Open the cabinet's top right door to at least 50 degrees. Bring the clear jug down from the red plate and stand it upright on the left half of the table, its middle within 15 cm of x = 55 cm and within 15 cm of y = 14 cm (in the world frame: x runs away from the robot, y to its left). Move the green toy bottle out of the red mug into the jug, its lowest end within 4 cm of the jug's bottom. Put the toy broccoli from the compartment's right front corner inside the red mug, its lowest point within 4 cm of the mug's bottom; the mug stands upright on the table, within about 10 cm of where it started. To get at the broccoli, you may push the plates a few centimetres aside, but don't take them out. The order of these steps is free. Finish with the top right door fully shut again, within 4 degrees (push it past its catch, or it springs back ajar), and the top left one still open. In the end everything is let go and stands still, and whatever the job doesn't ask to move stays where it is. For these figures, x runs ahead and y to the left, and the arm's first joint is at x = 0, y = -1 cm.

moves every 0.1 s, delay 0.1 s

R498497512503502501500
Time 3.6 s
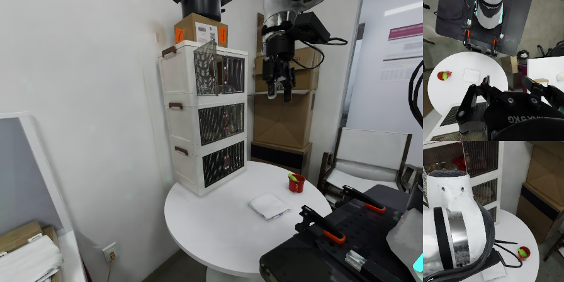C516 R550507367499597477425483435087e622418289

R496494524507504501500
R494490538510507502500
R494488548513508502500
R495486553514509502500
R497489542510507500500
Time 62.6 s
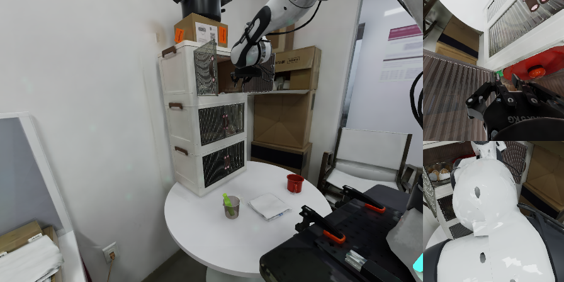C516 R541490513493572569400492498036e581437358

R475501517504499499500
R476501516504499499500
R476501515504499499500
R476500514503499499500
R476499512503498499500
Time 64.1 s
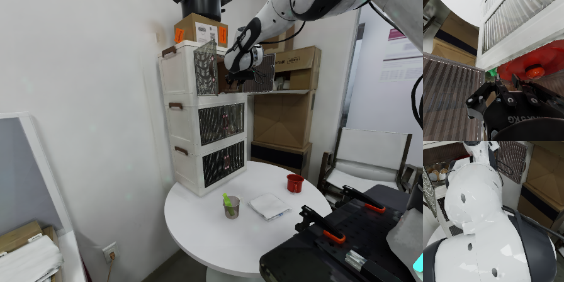C516 R534491518494570571400494498036e576443362

R503498500
R502499499
R501501498
R501501498
R501501498
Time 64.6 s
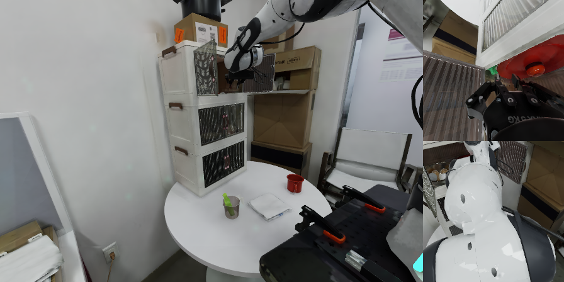C516 R535491519494569572400493498036e576443362

R501502498
R501502498
R501501498
R501500498
R500500498
R500499498
R499499497
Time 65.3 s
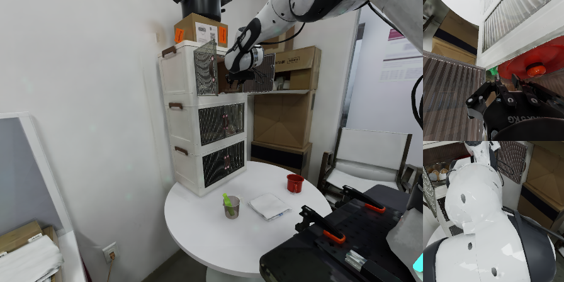C516 R535491519494569572400493498036e576444362

R499499497
R499506505496502502500
R499512512494504503500
R500517518492506504500
R499518524492507503500
R497520525493506503500
R495521522493506503500
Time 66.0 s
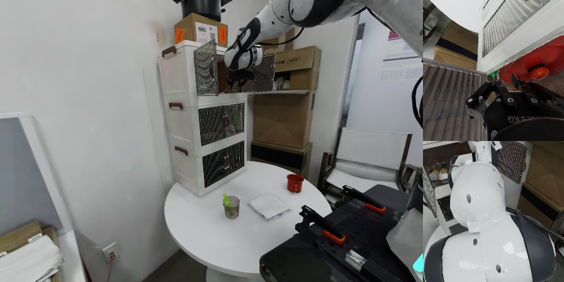C516 R536495520494576565401489503036e577447366

R495521519494506503500
R495520516494506503500
R491514512497505502500
R487510508501505501500
R483506505504504501500
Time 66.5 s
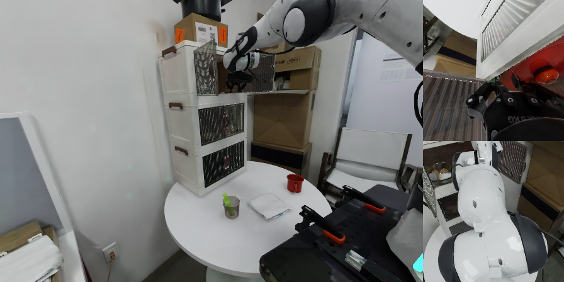C516 R535501523493579560401486507036e576454371

R481505502506504500500
R480504500507504499500
R482505499507505498500
R484505497506505497500
R487504497505504497500
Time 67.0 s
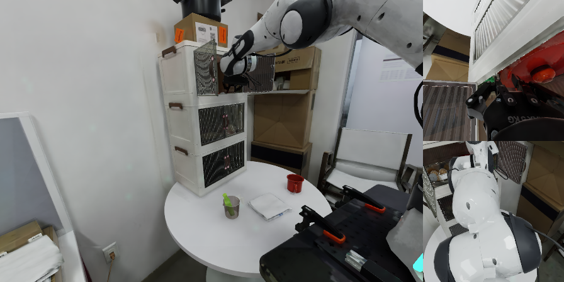C516 R529501524492575565402483508036e574455370

R489505497504503497500
R489505496503503498500
R487505496503502498500
R485504495503502498500
R484505494503502498500
